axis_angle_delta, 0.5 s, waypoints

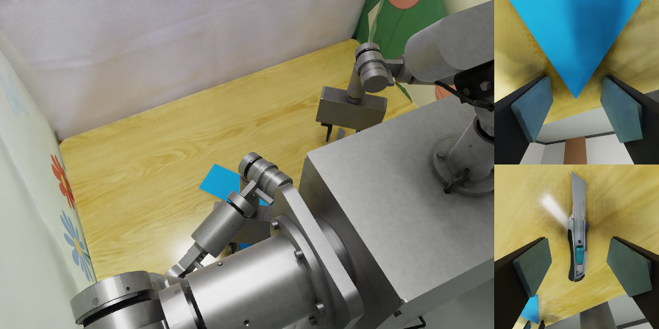R 380 -204 66, -2 2 -100, -64 -77 0, 61. L 215 148 17, -22 13 -97, -51 -86 0, 49. Camera -123 306 992, 49 -23 -84, -43 -90 0

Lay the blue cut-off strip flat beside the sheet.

right position: -0.3 2.8 0.2; rotation: 0.11 0.09 -0.99 8.1; gripper: 5.2
left position: 3.7 -0.1 3.6; rotation: -0.49 -0.49 -0.72 4.9; gripper: 5.0
